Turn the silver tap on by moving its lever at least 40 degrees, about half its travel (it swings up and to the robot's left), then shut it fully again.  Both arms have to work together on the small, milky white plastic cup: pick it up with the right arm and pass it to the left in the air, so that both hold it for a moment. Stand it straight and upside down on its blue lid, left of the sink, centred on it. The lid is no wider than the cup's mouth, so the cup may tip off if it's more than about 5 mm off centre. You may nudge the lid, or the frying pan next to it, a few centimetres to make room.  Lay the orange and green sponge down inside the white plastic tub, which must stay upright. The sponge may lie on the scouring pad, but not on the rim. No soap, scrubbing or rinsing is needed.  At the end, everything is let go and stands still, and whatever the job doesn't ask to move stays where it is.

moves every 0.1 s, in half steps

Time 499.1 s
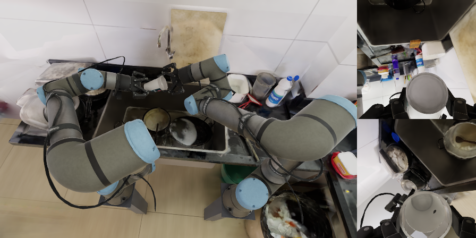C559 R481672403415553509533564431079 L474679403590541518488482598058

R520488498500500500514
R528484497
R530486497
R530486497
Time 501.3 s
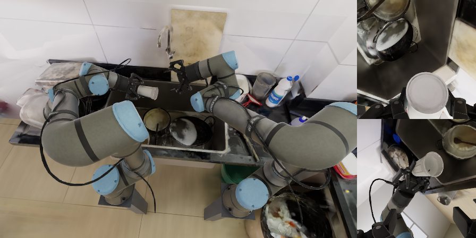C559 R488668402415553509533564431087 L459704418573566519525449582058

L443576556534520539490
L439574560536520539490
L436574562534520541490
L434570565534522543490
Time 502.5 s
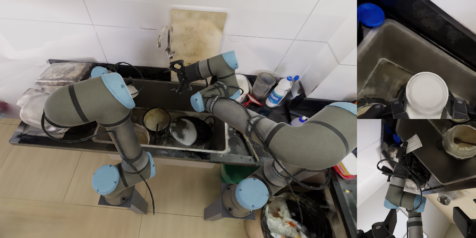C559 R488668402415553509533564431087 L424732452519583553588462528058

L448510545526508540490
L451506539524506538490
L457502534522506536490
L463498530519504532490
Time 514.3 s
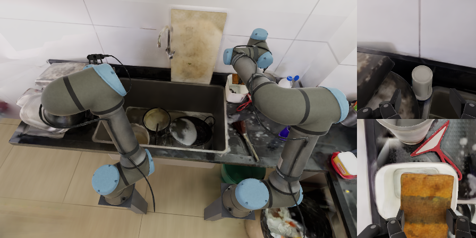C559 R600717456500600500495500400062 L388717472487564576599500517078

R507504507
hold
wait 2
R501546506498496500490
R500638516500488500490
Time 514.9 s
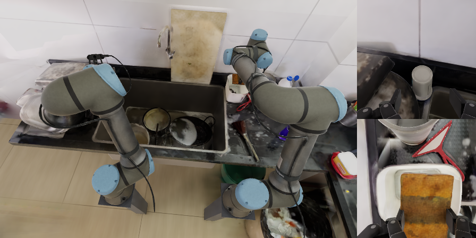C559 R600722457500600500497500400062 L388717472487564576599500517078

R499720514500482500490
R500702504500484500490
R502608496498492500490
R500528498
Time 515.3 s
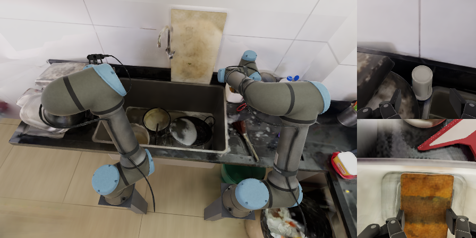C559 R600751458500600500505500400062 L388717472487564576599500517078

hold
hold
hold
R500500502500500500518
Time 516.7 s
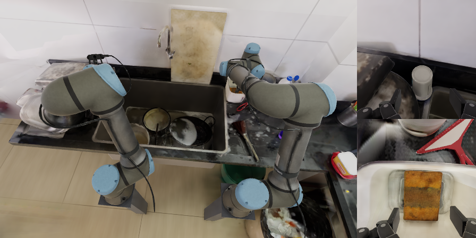C559 R600735457500600499505499400079 L388717472487564576599500517078

R502316478
R502366480
R501436488
R500482498
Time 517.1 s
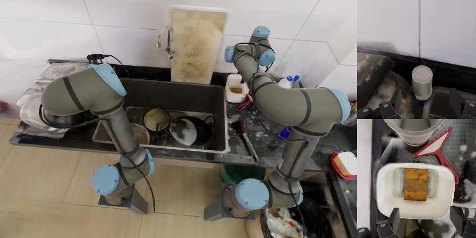C559 R600714454500600499505499400079 L388717472487564576599500517078

R500498500
hold
hold
hold
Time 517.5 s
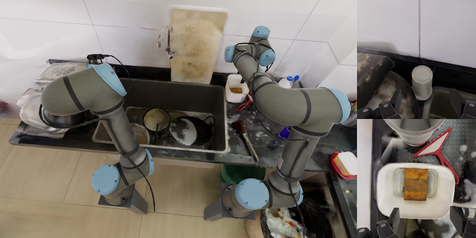C559 R600714454500600499505499400079 L388717472487564576599500517078

hold
hold
hold
hold
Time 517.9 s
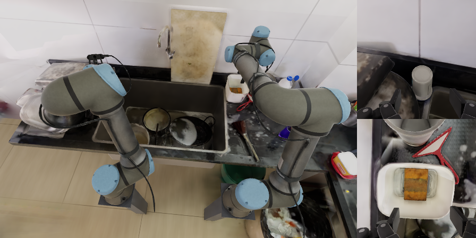C559 R600714454500600499505499400079 L388717472487564576599500517078

hold
hold
hold
hold
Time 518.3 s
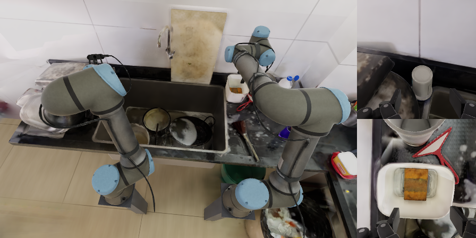C559 R600714454500600499505499400079 L388717472487564576599500517078

done
